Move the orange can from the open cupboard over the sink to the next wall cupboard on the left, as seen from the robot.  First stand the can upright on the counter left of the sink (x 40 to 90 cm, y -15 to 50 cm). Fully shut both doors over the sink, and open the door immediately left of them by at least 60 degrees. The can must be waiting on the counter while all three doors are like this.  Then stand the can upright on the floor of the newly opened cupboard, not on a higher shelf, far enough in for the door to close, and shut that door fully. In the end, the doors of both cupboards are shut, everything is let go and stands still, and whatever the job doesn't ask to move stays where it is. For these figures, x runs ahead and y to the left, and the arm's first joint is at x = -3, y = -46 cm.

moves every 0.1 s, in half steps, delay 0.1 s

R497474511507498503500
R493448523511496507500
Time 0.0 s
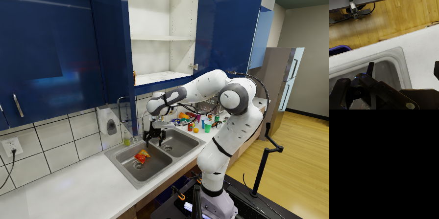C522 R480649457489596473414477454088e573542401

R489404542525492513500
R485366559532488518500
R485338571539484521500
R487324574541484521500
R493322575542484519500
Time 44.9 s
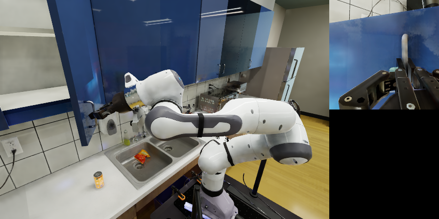C522 R433559385410542512487502401010e601565368

R686494594495470508490
R677492611495468508490
R670492623495466508490e629622606
R653492629496466509490e604616595
R638492631496468509490
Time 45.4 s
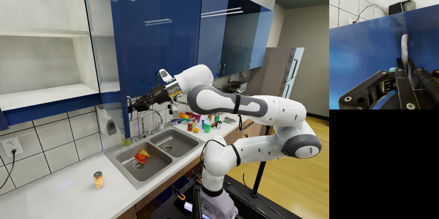C522 R463559400410543490511500401010e627578389

R612492619496472509490
R590492607498478508490
R563492583500484507490
R545492564500488507490
R527492540500494504517
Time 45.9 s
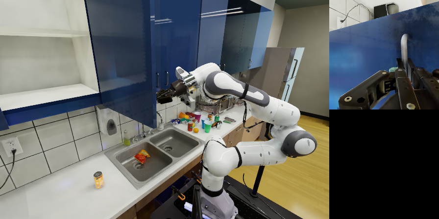C522 R482559418413540472530499405010e637591401

R515492524501498502516
R508492516501500502516
R507484512499502503507
R506480513
R506478513
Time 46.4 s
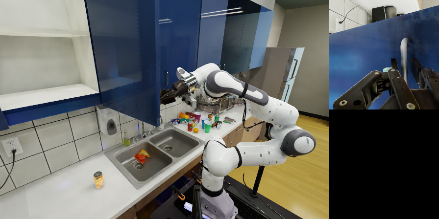C522 R484561421414541470532500405026e638592403

R506478513
R506480510
R505484508
R503490505
R501496502
hold
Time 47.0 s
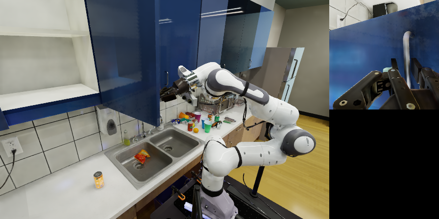C522 R485558422413539471531500405026e638592403

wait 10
R524492504
R550480512
R579468510501502494500
R601460508502506492500
R598464491502510485500e500532443
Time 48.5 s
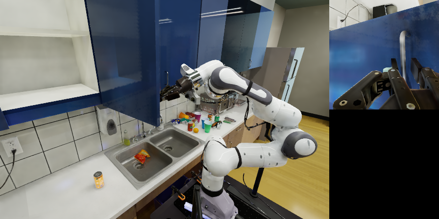C522 R490556423413541471532500405026e638594400

R588472476503512479500e494520440
R567486449506518468500
R552496428508522460500
R541504406512528450500
R533508395513532445500
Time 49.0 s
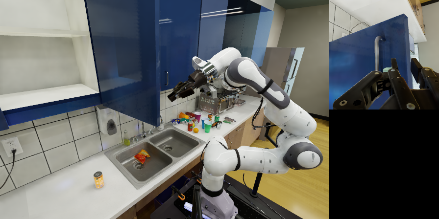C522 R505553413420556479526500403026e637597389

R517514395515534444500
R500518401513536445500
R478524419513534452500
R463526436511532458500
R438536454510532468540
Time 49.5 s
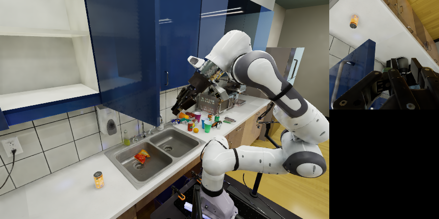C522 R506560392440580499508504400026e629591377

R420544462511532472540
R394558477510532482540
R372566488511532491540
R354570504508530502540
R344576514506526510531
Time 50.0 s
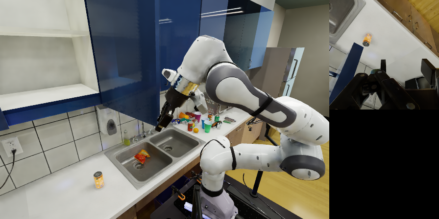C522 R492571386454588515492512401056e619582368

R343578524505524516522
R346578532504522521513
R349578537504520526505
R351580541504518526500
R356584545504518526500e427472473
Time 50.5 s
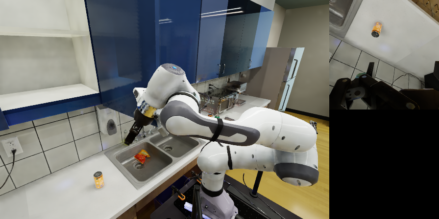C522 R463587391452583527477518404087e605577358

R357588546502518527500e417466476
R363596548502518527500
R366602550501516528500
R375608552501516528500
R379612556500518526500
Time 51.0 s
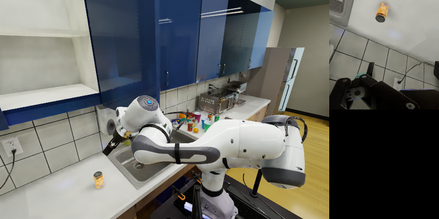C522 R434608402444574538464519409087e586572351

R388616558500518526500
R393620559500516526500
R400624560497516525500
R408626560497516525500
R412628559495516526500
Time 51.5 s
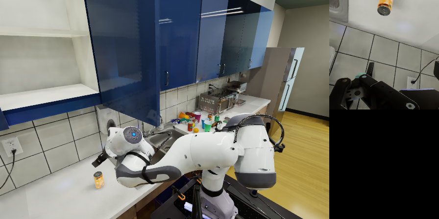C522 R416634415440565547452517414087e560570349

R414628558494514525500
R422632560494514525500
R428634562494514525500
R438636562494514525500
R444638565496514524500
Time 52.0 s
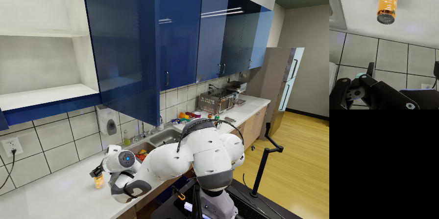C522 R405659427438559552443512418087e532575352

R451636566497514521500
R457638567498514520500
R464618555502510518500
R469600545503508517500e432616504
R475562525504504514500e461588494
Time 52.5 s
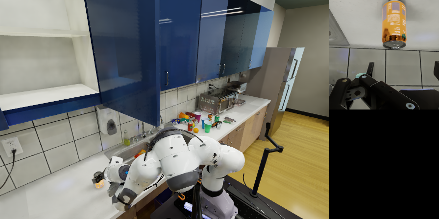C522 R398686441438556555435502424087e507589361

R479532508504500510500
R483512496504496507500
R486500492503496505500
R489498493501496506500
R492498495503498505500
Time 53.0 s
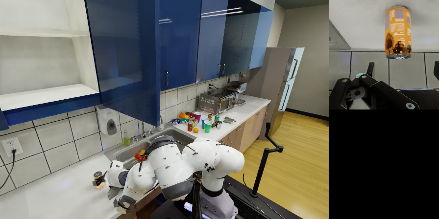C522 R396693443437553557433501425087e503597361

R494500499
hold
hold
hold
hold
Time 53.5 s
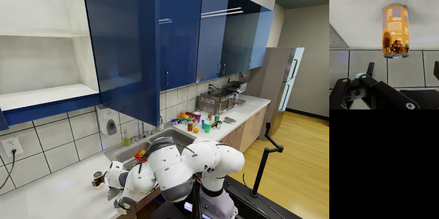C522 R396693443436552557434500425087e502599361

R500496500
R502494499
R488516515
R472538531
R450566552
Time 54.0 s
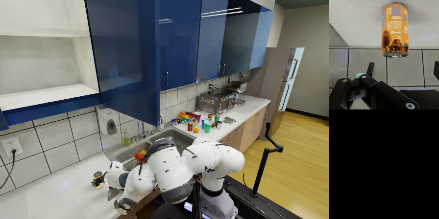C522 R395693443435551557434500425087e502601361

R433590570
R431594571
R434590564
R448572544
R458554526
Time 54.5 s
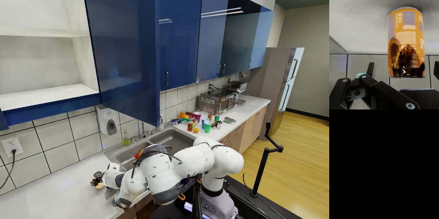C522 R386705455436550558434502425087e493613369

R470536509494500499460
R479522501494500499460
R487514498493500497460
R493510500493502497460
R497510502493502497460e497494507
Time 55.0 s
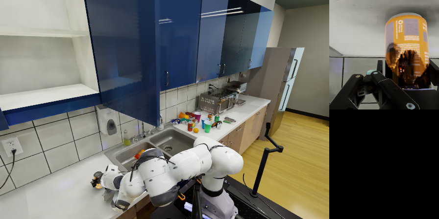C522 R382709456435549557435502424065e491619372

R498508504493502497460
R499510503493502497460
R504510502496502498460
R506508501
R506510499
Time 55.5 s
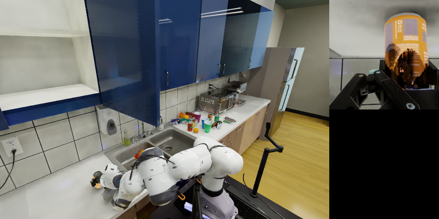C522 R381709457434550556435500424059e490619373

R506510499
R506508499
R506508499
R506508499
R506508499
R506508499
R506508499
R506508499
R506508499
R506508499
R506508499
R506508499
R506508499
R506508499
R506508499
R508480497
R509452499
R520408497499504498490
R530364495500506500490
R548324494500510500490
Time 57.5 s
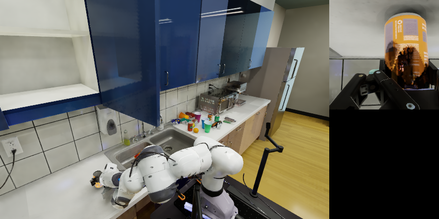C522 R381706457436552556434500425059e491614372

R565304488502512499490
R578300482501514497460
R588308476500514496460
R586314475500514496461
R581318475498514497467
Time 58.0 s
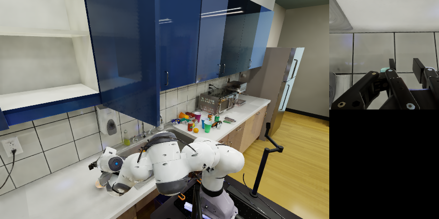C522 R385676456439550561429499430032e501595365

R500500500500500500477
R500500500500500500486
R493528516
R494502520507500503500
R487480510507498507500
